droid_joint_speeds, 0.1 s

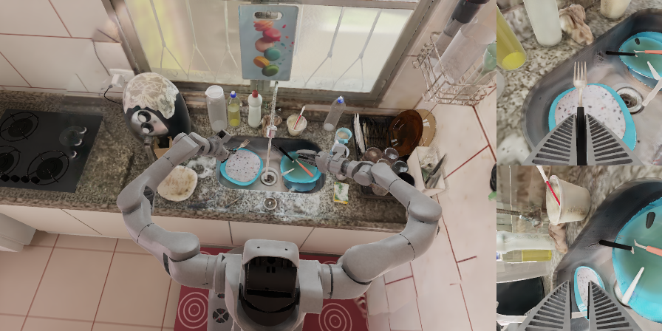R joints 37 -66 -122 -83 159 -31 11, 621 -156 222, 49 71 -49, -28 -41 -87, 25. L joints -5 58 59 -98 -60 56 -15, 630 174 188, 42 -39 -82, -68 -73 0, 11. Camera -115 49 1420, 48 3 -88, 7 -100 1

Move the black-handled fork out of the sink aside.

[0.00, 0.00, 0.00, 0.00, 0.00, 0.00, 0.00, 0.78, 0.10, 0.11, -0.11, -0.09, -0.19, 0.03, 0.21, 0.96]
